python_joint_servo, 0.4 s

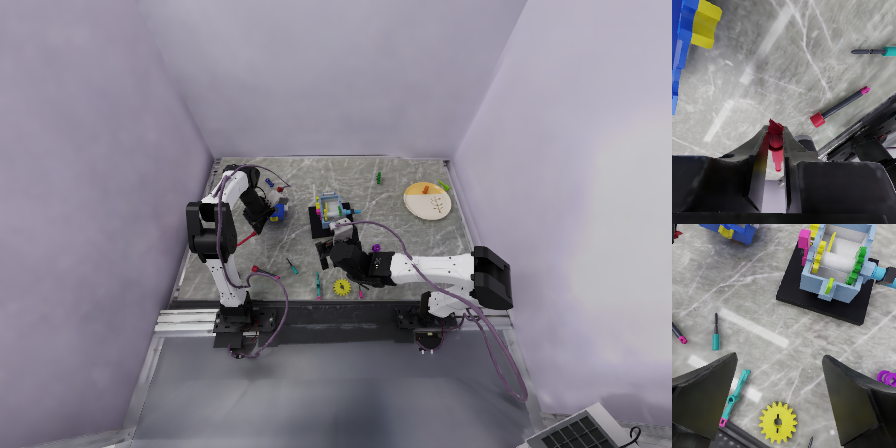R joints 73 78 47 -5 39 26, 198 11 159, 79 41 -45, 45 -89 -2, 86. L joints -2 110 88 -75 13 50, 309 284 92, -13 -21 -97, -77 -59 23, 13. Camera -196 22 937, 53 -3 -85, -2 -100 2
right.servo_j([1.266, 1.354, 0.821, -0.094, 0.689, 0.455])
right.gripper.move(0.086)
left.servo_j([-0.043, 1.929, 1.544, -1.309, 0.219, 0.877])
left.gripper.move(0.013)

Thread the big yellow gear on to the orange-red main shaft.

right.servo_j([1.318, 1.357, 0.890, -0.472, 0.558, 0.665])
left.servo_j([-0.052, 1.996, 1.657, -1.455, 0.332, 0.633])
left.gripper.move(0.000)
